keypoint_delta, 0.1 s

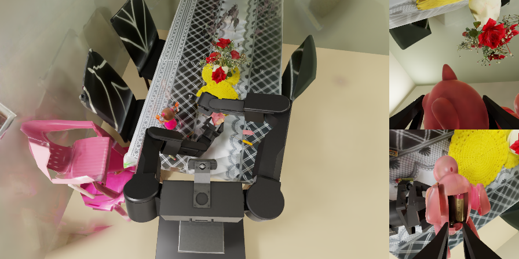R 62 1019 669, 19 91 38, 46 -42 78, 16. L 109 1147 677, 51 -6 86, -81 -36 46, 66. Camera 1281, -2 88 47, 100 2 0

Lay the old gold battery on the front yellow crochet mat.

R507503503508498504503500497 L500500500533515481467485519
